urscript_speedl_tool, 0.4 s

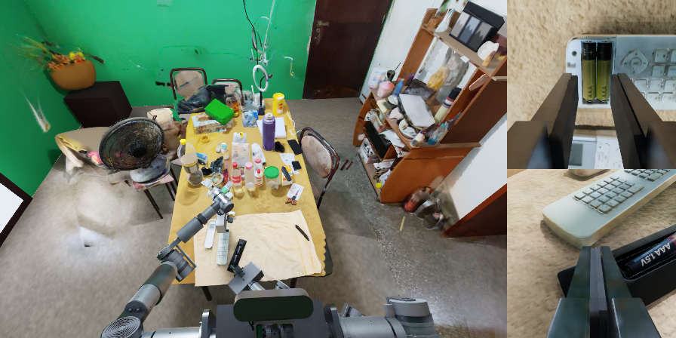R -131 1227 414, -63 43 65, 72 1 69, 0. L -185 1204 627, 0 100 0, -1 0 -100, 16. Camera 1266, -2 75 66, 100 2 0

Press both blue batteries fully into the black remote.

speedl(in_tool([-0.006, 0.001, 0.004, 0.00, 0.00, 0.00]), a=5) # right
rq_move(255) # right
speedl(in_tool([0.000, 0.000, 0.000, 0.00, 0.00, 0.00]), a=5) # left
rq_move(204) # left
